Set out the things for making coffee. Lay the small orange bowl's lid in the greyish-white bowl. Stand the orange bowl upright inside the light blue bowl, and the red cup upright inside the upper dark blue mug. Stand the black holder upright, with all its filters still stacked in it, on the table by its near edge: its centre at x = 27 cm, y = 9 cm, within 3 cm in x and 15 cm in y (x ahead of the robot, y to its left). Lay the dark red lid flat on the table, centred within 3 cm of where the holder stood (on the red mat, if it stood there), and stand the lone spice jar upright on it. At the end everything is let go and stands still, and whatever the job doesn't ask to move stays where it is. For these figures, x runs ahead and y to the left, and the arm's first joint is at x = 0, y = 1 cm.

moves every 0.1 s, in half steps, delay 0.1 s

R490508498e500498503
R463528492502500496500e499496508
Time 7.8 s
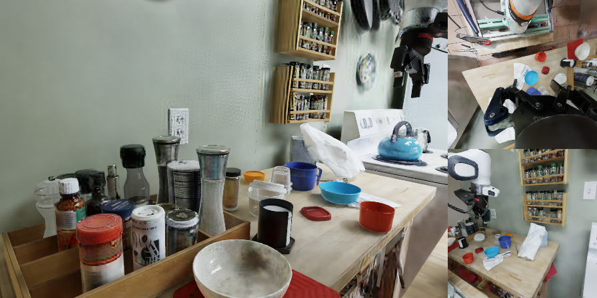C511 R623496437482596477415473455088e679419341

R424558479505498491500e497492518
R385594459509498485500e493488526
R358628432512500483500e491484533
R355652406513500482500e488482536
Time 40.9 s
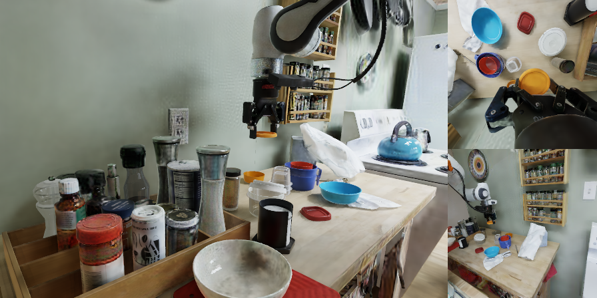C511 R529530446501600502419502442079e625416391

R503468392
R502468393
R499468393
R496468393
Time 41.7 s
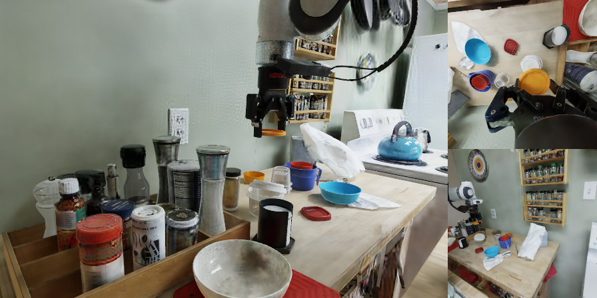C511 R528525417500600502419501442079e632411379

R488468392
R486468393
R483468393494500499490
R482468394493500498490
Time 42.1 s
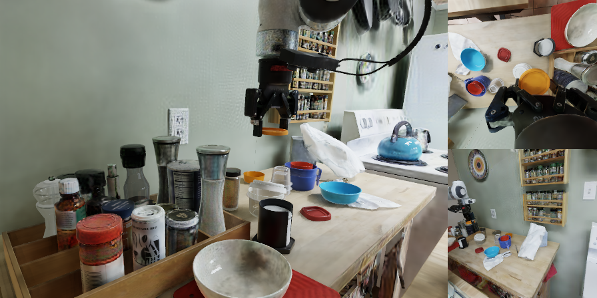C511 R526522403499600502419501442079e634410374

R479468394493500498490
R476466393493500498490
R472464394493500498490
R468462395493502498490
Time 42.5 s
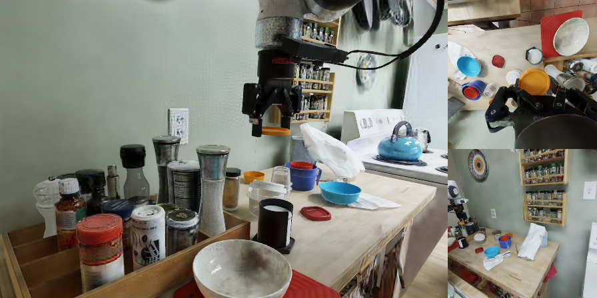C511 R524521389499600503419501442079e635410371

R463462396493502498490
R462464398492500496490
R459466397492500496490
R457472398492498496490
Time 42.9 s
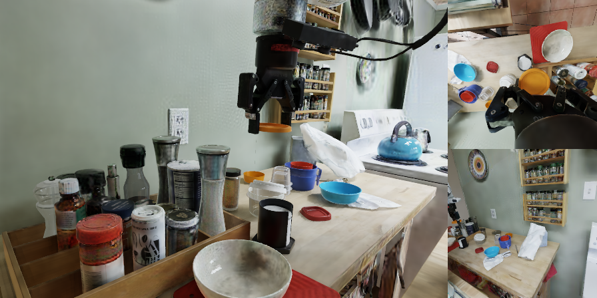C511 R521517375498600503418500442079e635410370

R454476398492498496490
R453486399493498495490
R453492399495498494490
R453506402495500494490
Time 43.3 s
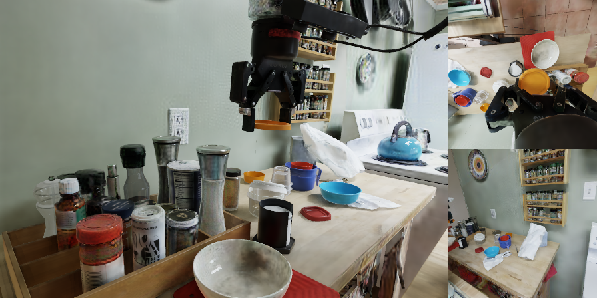C511 R517515361497600502418499442079e632411369

R452518405494500492490
R455536415494500492490
R456550423493498495490
R459566436493498495490
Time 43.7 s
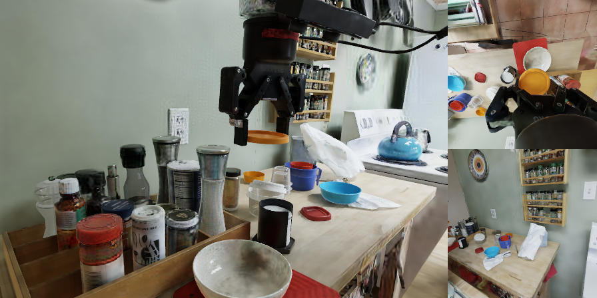C511 R513520348499600503418500442079e625413371

R459574446493500498490
R462582459493500498490
R464584468493500498490
R468588477494500499490
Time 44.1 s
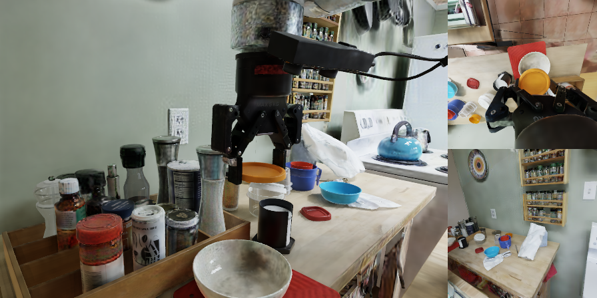C511 R512532342500600502419501442079e616417373

R471586483494500499490
R476562486
R478554489
R478544492
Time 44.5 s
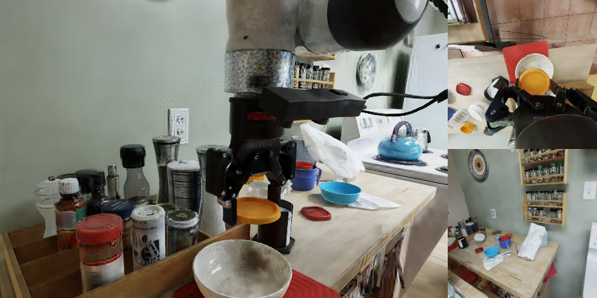C511 R511545340501600501419501442079e608421376

R479540493
R481538492
R483526491
R481520492
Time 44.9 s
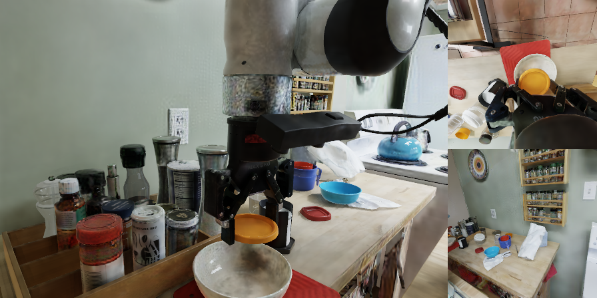C511 R510551340501600501419501442079e605424377

R482516494
R481516495
R482518494
R482520494
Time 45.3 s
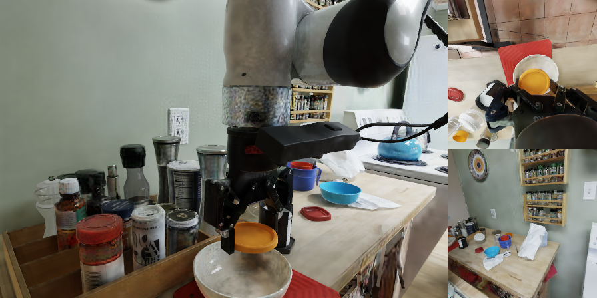C511 R510554340501600501419501442079e603425377

R482520494
R483514495
R483508495
R482502497
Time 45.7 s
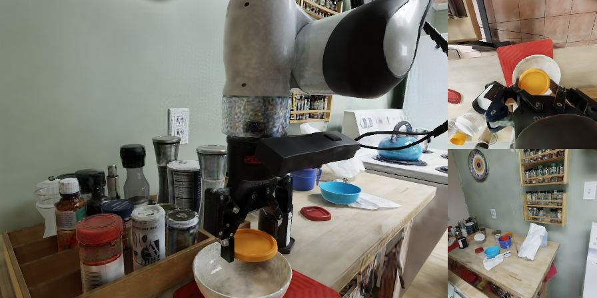C511 R510557340501600501419501442079e602426377

R482500497
R482498497
R483500495
R483500495
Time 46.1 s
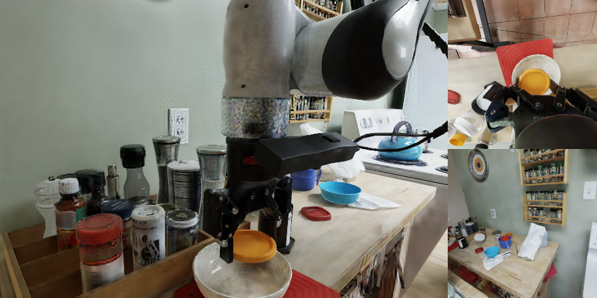C511 R510557340501600500419501442079e601426377

R488500497
R493500498
hold
hold
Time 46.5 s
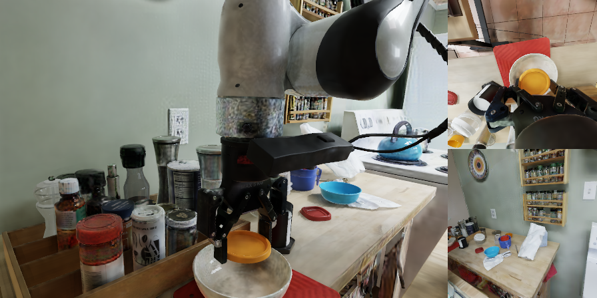C511 R508557339500600500418500442079e600427378

hold
R504498502
R504498502
R504498502
R504498502
R504498502
R504498502
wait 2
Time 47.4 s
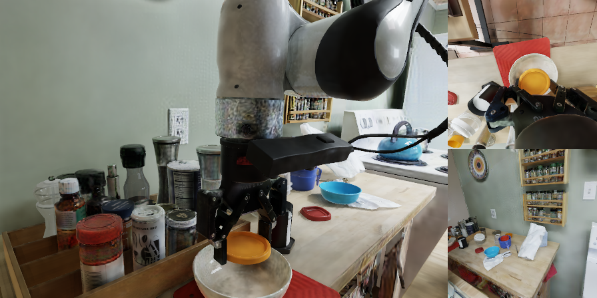C511 R508557339500600500419500442079e600428378

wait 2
R499516498
R498530497
R499534496
R498542494
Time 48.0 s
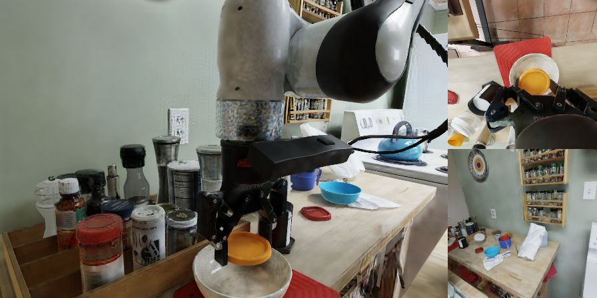C511 R508558340501600501419501442079e600428378

R494542492
R491540492
R488536492495502504490
R485532491495502504490
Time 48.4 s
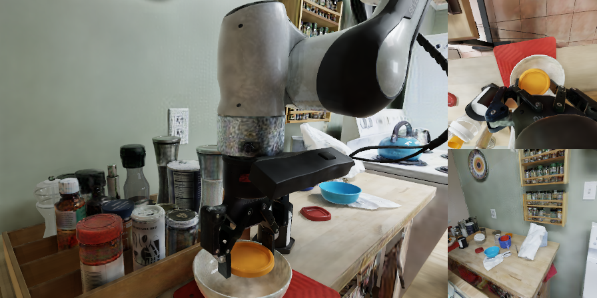C511 R509563340502600502419503442079e598430377

R485530491495502504490
R485530491494502505490
R487530490494500505490
R488526492495500504490
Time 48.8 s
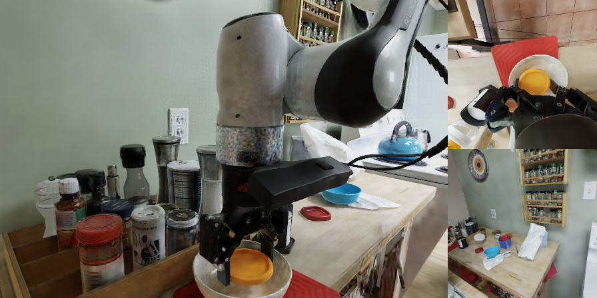C511 R509566340502600502419503442079e596431378

R488520492497500505490
R488514492497502505490
R490510490497502505490
R490510490495502504490
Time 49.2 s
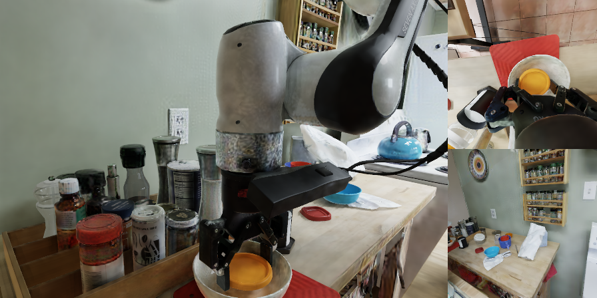C511 R509567340502600502419503442079e595432378

R488510492495500504490
R492510493
R495508497
R498506497
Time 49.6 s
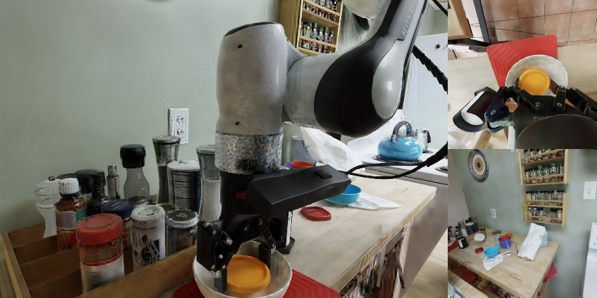C511 R508568339501600500419501442079e595432378

hold
hold
hold
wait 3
R501498502500500500514
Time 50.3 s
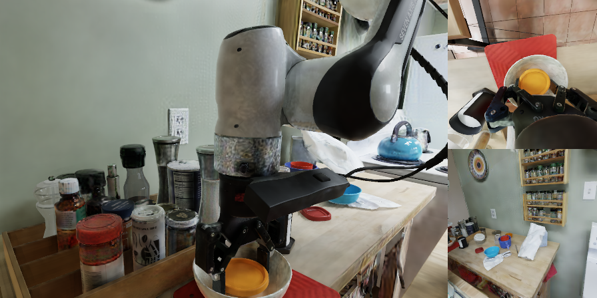C511 R508569339500600500419500442079e594433378

R501498502500500500509
R501498502500500500509
hold
hold
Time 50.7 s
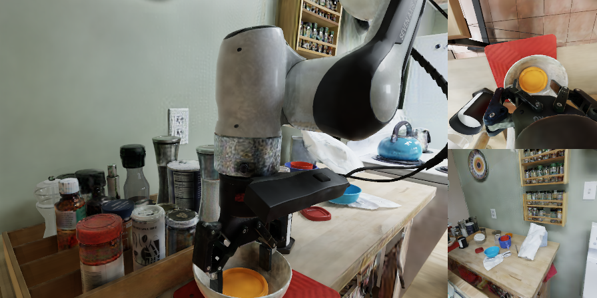C511 R508569339500600500419500442088e594433378

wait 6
R501472502
R501448502
R505422506
R513404510
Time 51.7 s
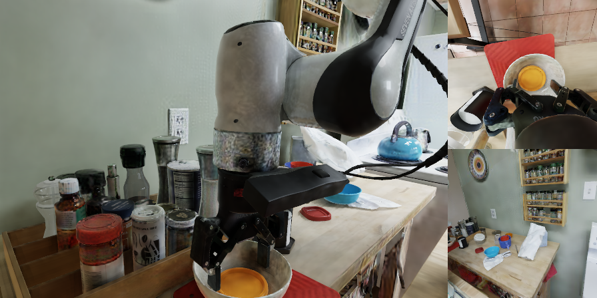C511 R506566339499600500419499442088e596432378

R528406529499494496500
R542412546501490494500
R556430563499486493500
R563442572499484493500
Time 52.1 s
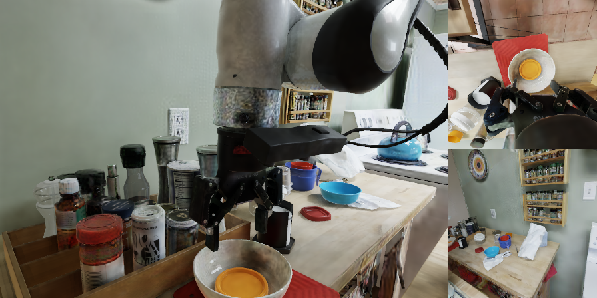C511 R506553342498600500420498440088e603426378

R568452576498482494500
R570456577499482496500
R571460576499482496500
R571460576499482496500
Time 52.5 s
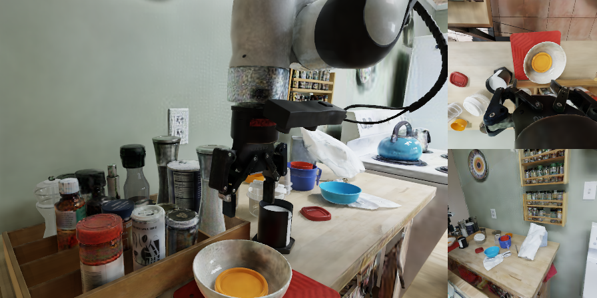C511 R512546354499600500425499434088e612420379

R568462576499482496500
R566466573500482497500
R556474550500486497500
R551482541499488496500
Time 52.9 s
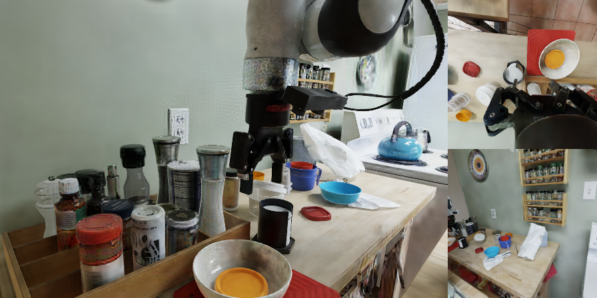C511 R518542366499600500431499428088e620415378

R546488535498488497500
R542492533498490497500
R538494531498492497500
R530494522499494498500
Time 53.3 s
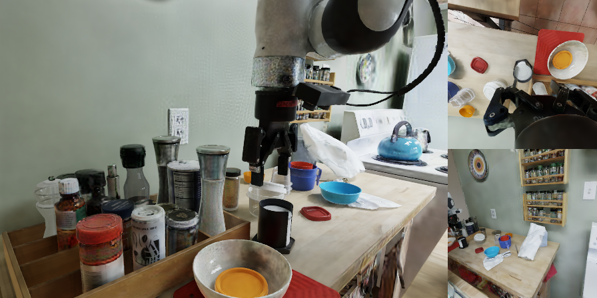C511 R522540372500600501435500424088e625413376

R524500514
R520504509
R519508508497496500500
R516512510
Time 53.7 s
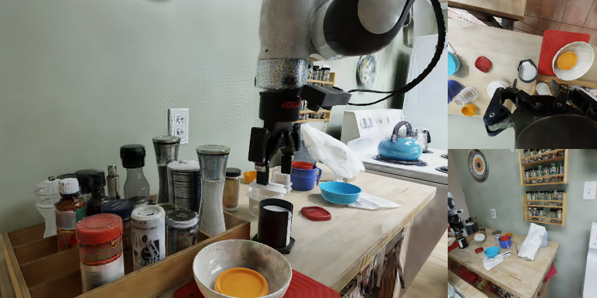C511 R525541375501600501436502423088e626413376

R514512512
R512512511
R508508507
R505504503
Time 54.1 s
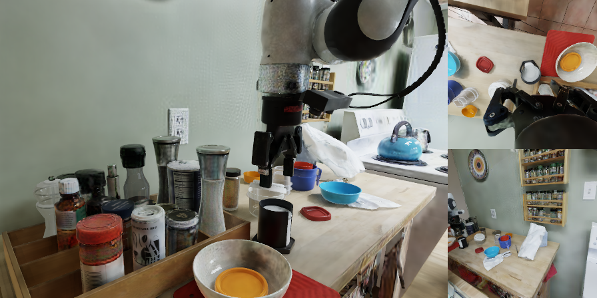C511 R526543377501600501437502423088e626413376

hold
hold
hold
hold
hold
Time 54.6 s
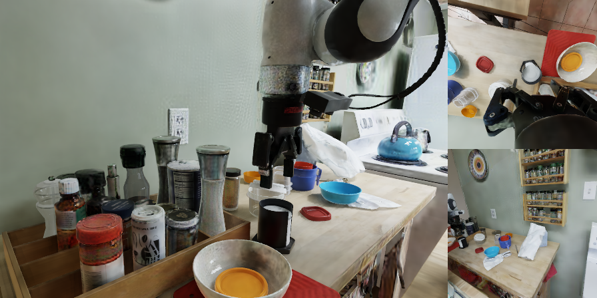C511 R527543377501600501437501422088e626413376

hold
R503498498
R502498496
R502496496
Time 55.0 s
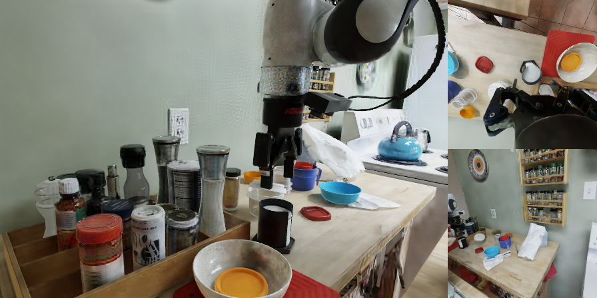C511 R527543377500600500437500422088e626413376

hold
hold
hold
hold
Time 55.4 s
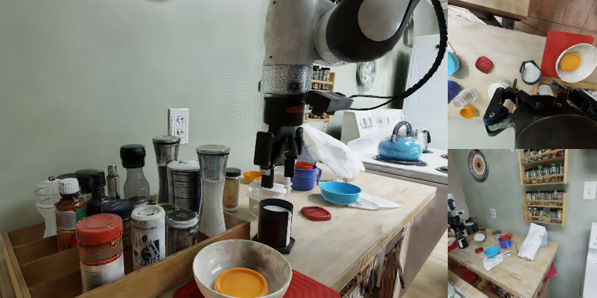C511 R527543377500600500437500422088e627413376

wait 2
R497522500
R497540500
R496558498
R493566501
R491566502
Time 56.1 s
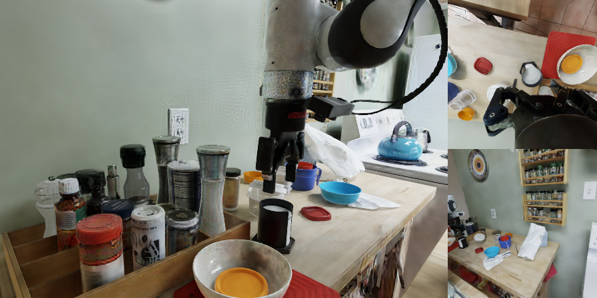C511 R528546376500600500438500422088e626413377

R488552504
R488546504
R487538503
R488536502
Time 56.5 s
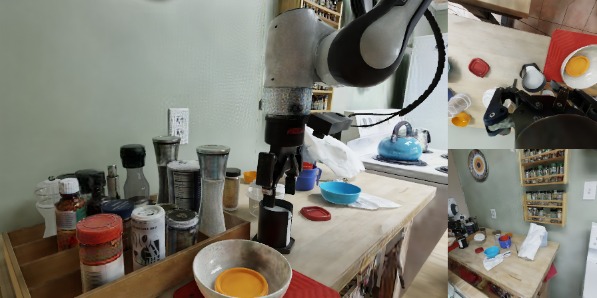C511 R528552377500600499438499421088e622415380

R488534502
R488532502
R490532500
R489532499
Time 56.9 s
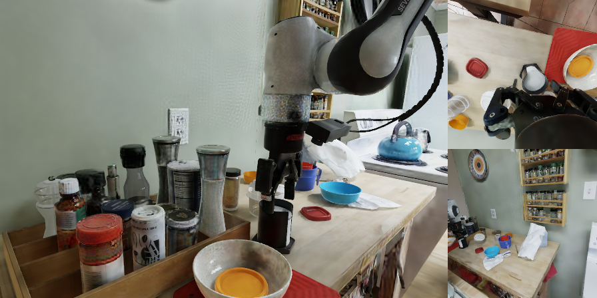C511 R528555377500600499438499421088e620416382

R489530499
R490526498
R490520498
R489516499
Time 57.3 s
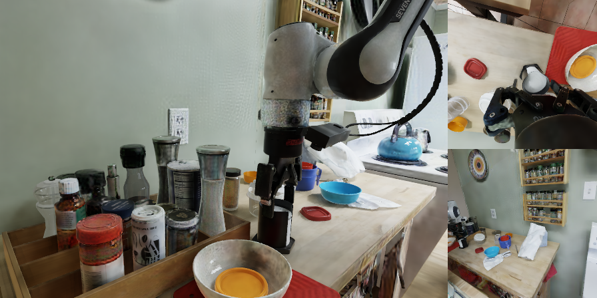C511 R528557377500600499438499421088e618417383

R489516499
R489514499
R490514498
R490510498
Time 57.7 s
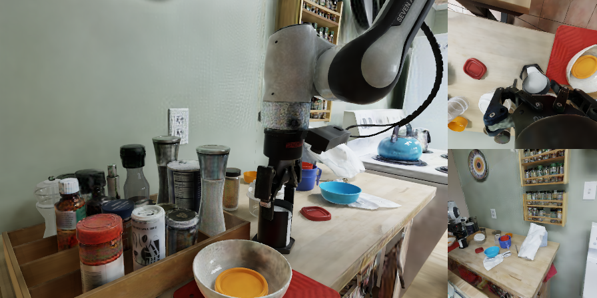C511 R528558377500600500438500422088e617417383

R490504500
R494500502
R497498502
hold
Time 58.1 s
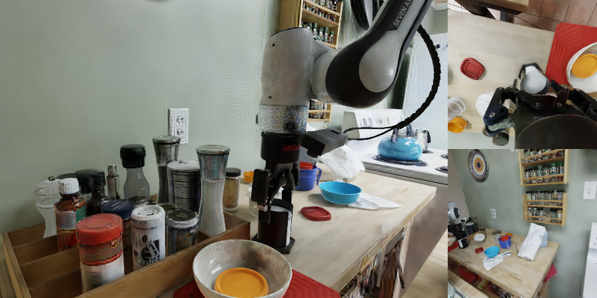C511 R527560377500600500437500422088e616418384

hold
R503498500
R503498500
R503498500
R504498499
R503498500
R503498500
R504498499
R503498500
R503498500
R503498500
R503498500
R503498500
R503498500
R503498500500498500460
R503498500500498500460
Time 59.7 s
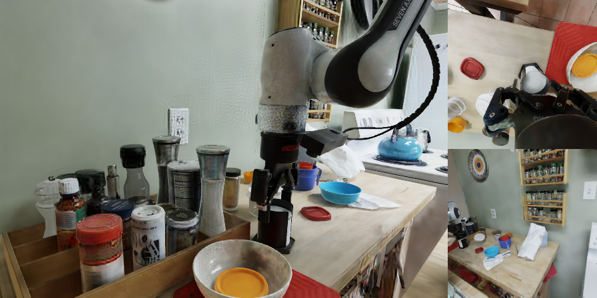C511 R526560377500600500437500422086e616418384

R503498500500500500460
R502498503500500500460
R502498503500500500460
R502498503500500500460
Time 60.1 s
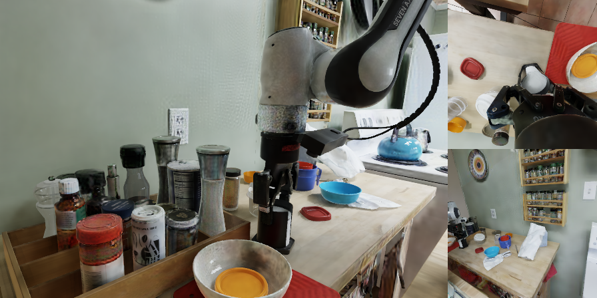C511 R527560377500600500437500422069e616418384

R501498502500500500460
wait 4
R507480502
R512460503
R539452510
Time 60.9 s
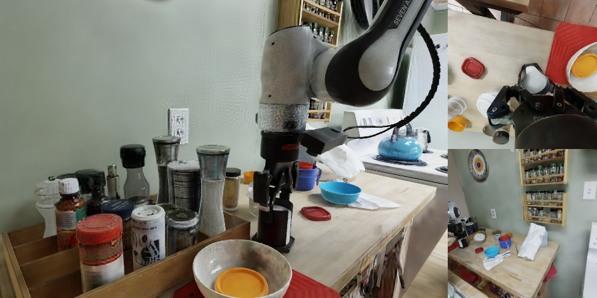C511 R527559377500600500437501422069e617417383

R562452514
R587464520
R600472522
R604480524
